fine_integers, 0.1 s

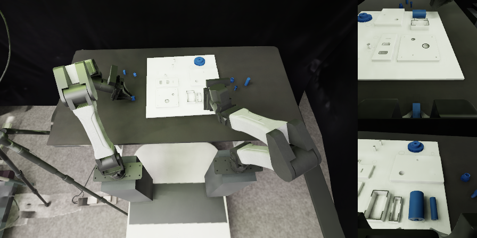R 289 -172 57, 83 3 -56, 4 -100 1, 46. L 362 219 25, -1 -87 -49, -100 1 1, 9. Camera -192 2 830, 46 -2 -89, -6 -100 -1
28911,-17183,5656,-27585,-661,-14730,4556,36174,21895,2473,15672,-15761,9131,924

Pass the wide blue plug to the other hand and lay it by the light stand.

29007,-17188,5502,-27597,-633,-14690,4536,36173,21893,2474,15672,-15767,9136,0
